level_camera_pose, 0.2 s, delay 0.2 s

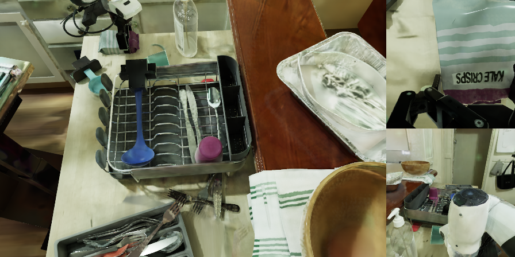R -234 742 737, 0 100 0, -1 0 100, 84. Camera 752, 0 89 46, 100 0 0
R441685434500600500499500600084

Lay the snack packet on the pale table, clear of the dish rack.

R444685434500600500499500600084
